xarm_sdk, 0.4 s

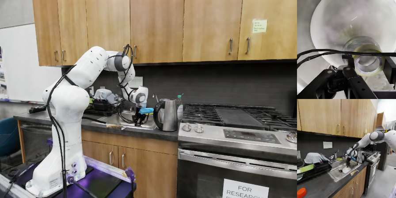R 679 57 95, 5 20 -98, -91 40 3, 44. Camera -374 -591 501, 88 45 -14, 46 -89 0
arm.set_servo_cartesian([678.7, 56.7, 95.0, 178.0, 11.7, -114.2])
arm.set_gripper_position(416)

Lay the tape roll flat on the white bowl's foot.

arm.set_servo_cartesian([692.5, 55.6, 87.4, 179.5, 12.0, -113.3])
arm.set_gripper_position(629)
